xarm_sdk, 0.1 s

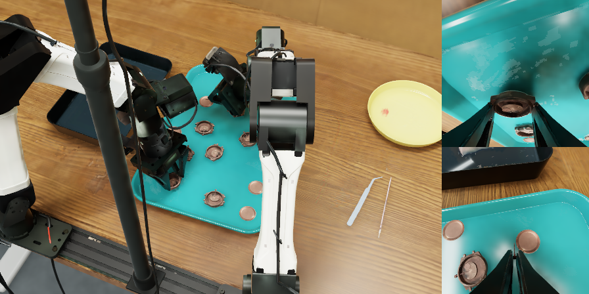R 417 22 50, 5 72 -69, 99 -11 -5, 2. L 206 26 25, -9 -30 -95, 97 -25 -1, 37. Camera -343 -303 999, 55 22 -81, 38 -93 0
right.set_servo_cartesian([417.1, 22.0, 50.2, -176.2, -46.3, 80.9])
right.set_gripper_position(20)
left.set_servo_cartesian([206.2, 26.4, 24.5, -179.3, 18.4, 75.5])
left.set_gripper_position(333)

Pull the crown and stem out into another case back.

right.set_servo_cartesian([431.6, 32.4, 36.8, -178.3, -42.5, 83.5])
right.set_gripper_position(0)
left.set_servo_cartesian([205.2, 26.7, 21.0, -178.6, 17.8, 75.3])
left.set_gripper_position(231)
